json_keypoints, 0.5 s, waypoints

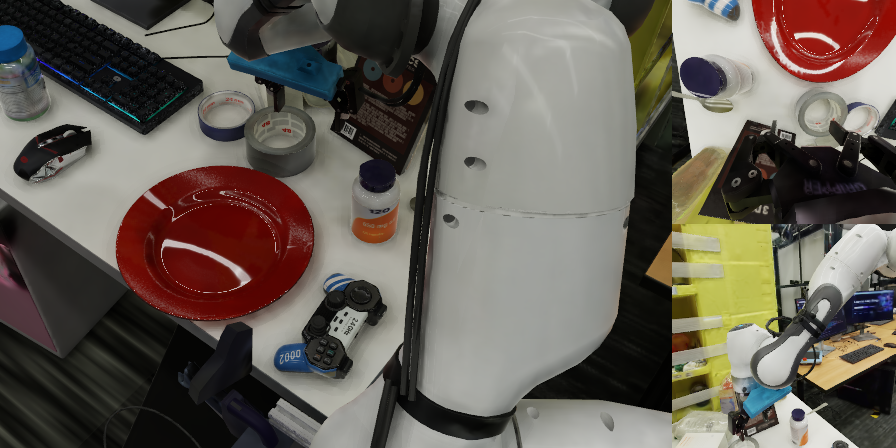R 447 470 90, 0 0 -100, -16 99 0, 88. Camera -229 -17 875, 53 35 -77, 56 -83 1
{"arm": {"points": [446.4, 469.7, 209.7, 455.5, 416.5, 89.8, 438.3, 522.7, 89.6]}}

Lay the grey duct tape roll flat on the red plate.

{"arm": {"points": [447.4, 473.5, 205.9, 456.5, 421.0, 85.8, 438.2, 526.5, 86.0]}}
